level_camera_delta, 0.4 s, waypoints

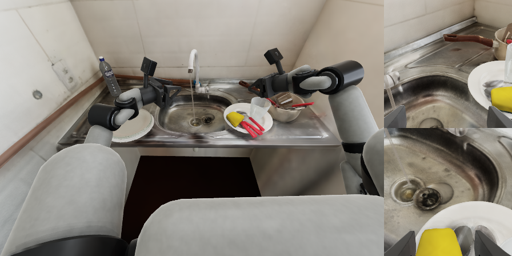R 237 296 505, -46 53 71, 84 0 55, 37. L -66 276 478, 75 10 66, 66 0 -75, 50. Base. Camera 523, 0 72 70, 100 1 0

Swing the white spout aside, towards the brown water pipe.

R500500500500500500501 L500500500500500500499 B520503500
